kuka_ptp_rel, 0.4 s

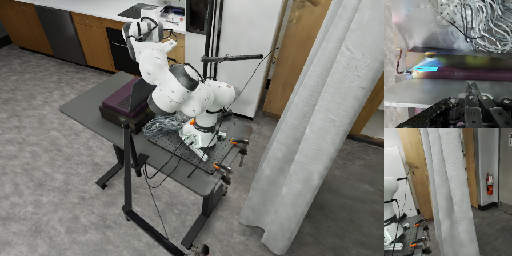R joints 104 -68 53 -144 48 93 -52, 41 370 346, 4 6 -100, -100 -6 -5, 0. Camera -857 -468 1075, 60 39 -70, 55 -84 0

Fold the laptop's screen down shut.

PTP_REL {A1 -6.92, A2 4.80, A3 7.22, A4 8.37, A5 1.62, A6 2.12, A7 2.43}
